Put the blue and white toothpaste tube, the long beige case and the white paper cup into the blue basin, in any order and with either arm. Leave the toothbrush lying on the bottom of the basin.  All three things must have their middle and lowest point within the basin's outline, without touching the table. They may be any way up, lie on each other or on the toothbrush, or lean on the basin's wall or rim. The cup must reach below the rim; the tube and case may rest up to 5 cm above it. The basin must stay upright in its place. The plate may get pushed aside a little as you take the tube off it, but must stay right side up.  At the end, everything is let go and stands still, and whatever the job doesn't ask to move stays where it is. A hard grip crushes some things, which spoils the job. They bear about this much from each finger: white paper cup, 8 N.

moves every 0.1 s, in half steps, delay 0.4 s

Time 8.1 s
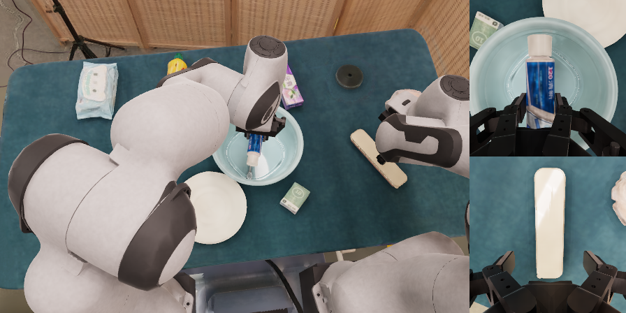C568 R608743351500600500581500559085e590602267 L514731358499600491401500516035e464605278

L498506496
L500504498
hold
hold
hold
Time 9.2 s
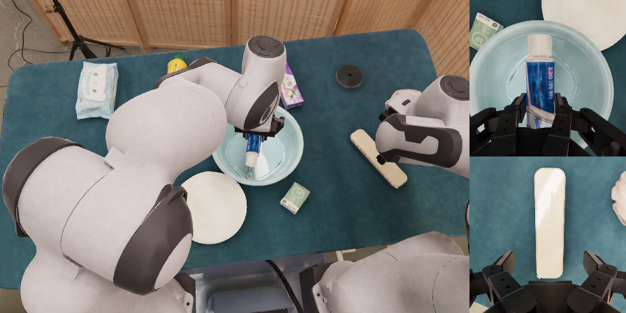C568 R608743351500600500581500559085e590602267 L513730357498600491401500515035e463604277

R498506504 L500508500
R495514507 L500516500
R490534517 L500536500
R485554524 L502552500
R489578525 L502572500
R497594524495498491500 L504590502
R510596515494496485500 L505598507
R523588511492496481500 L507602509
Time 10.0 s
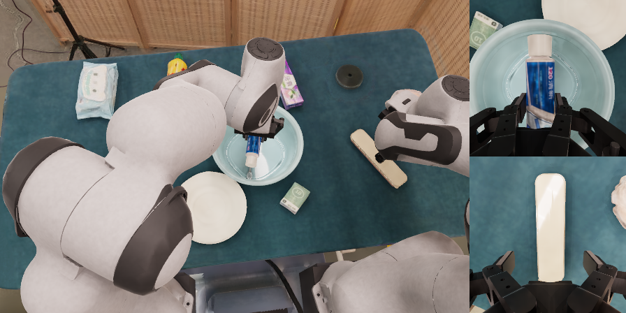C568 R606744353497600502581502558085e589602270 L513732357499600492401500515035e463605277

R523574509492494483500 L509594509
R521562507493496487500 L509586511
R519548506495496491500 L507572511
R517536506497498496500 L507562511
R515526506498498496460 L507548513
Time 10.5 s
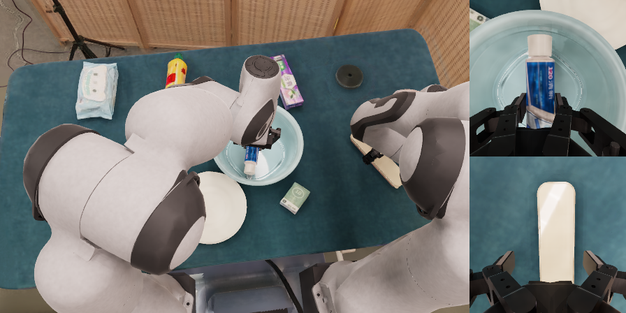C568 R603757355496600503582502558085e576605289 L513744356499600492401500515035e466607283

R511518507498498496460 L507540513
R509514505498498496460 L507532513498500500518
R507514505498498496474 L507524513498500500518
R507514505498498496488 L507520513498500500518
R507514505498498496492 L507520513498500500508
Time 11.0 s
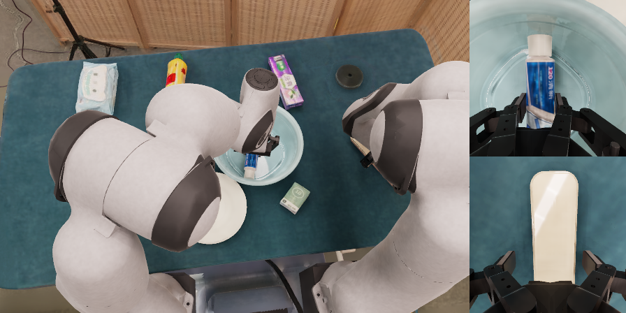C568 R604763355498600501581501558076e571608299 L513754356498600492401499515035e470610289

R507502505497498496492 L507508511
R507492505497496496492 L505496511
R508464503 L505464511
R506438503 L503434508
R492398501 L496392503496500500532
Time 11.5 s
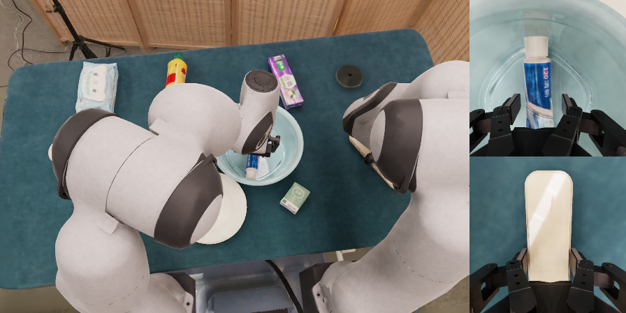C568 R604763355498600501582501558050e571609299 L513755356498600492401500515053e471611290

R476368499501502506490 L488358501498500500532
R448358496505508511490e660468277 L462354497498494500530
R430352494507514513490e650484276 L438364493498488500518
R404368496508520513490 L397400490500478502507
R387392501509524509490 L363436486500470502500
